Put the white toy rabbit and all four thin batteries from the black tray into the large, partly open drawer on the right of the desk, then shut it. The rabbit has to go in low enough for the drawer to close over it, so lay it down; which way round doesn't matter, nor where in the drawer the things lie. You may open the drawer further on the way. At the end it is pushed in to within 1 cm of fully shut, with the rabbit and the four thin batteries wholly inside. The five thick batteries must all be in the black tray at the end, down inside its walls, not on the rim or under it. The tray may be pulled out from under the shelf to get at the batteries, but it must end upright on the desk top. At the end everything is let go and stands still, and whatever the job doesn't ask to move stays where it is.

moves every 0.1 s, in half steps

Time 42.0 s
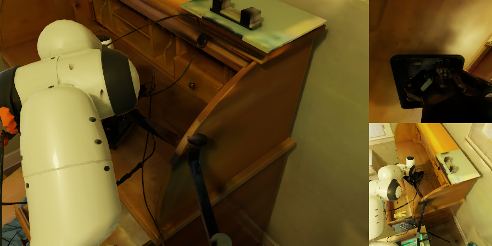C543 R435710455499600492465492407029e449586357

R495510494
R496508495
R495506496
R496506498
R496506498
R496506498
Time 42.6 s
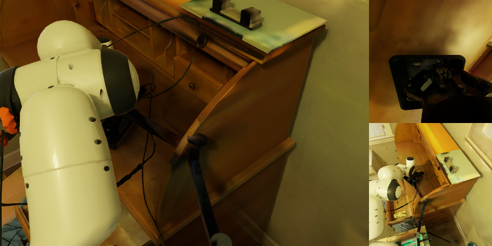C543 R435711455499600493465493407029e449586357

R496504495
R496502495
R496498495
R498498494
R498498494
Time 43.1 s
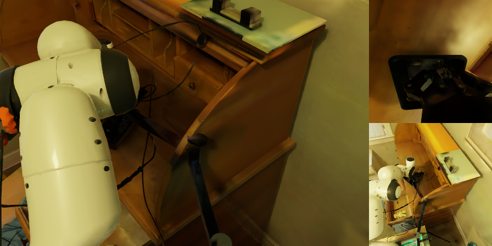C543 R434711455498600494464494407029e449585356

R498498494
R498498494
R499498496
R499498496
hold
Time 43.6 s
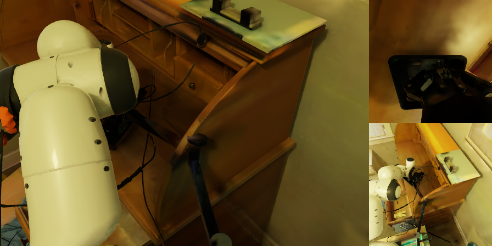C543 R434711454498600494464493407029e449585356

hold
hold
hold
hold
R501498502499500498471
R498498501499500498471
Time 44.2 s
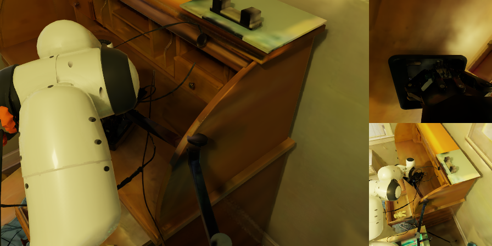C543 R434711454498600494464493407023e449585356

R498498501499500498475
R497498502499500498479
R501472504499500498479
R502448506499500498479
R496400501
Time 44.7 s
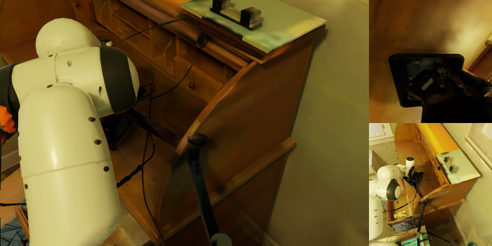C543 R433708454497600493464492407021e449583355

R491362494502502499490
R459380453503510498490
R432412411502518496490
R414460367502526493490
R407490344501528492490
